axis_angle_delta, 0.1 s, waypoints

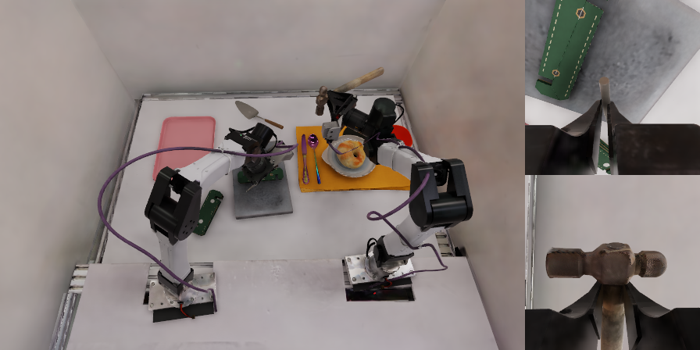R 477 -206 282, 70 71 -5, 6 1 100, 20. L 307 41 101, 14 -29 -95, -90 -44 1, 8. Camera -148 63 954, 49 -4 -87, -11 -99 -2

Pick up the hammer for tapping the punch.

right position: -0.3 0.1 -0.7; rotation: 0.31 0.73 0.60 2.0; gripper: 0.1
left position: -2.0 0.7 -2.4; rotation: 0.91 0.42 0.00 19.8; gripper: 0.0
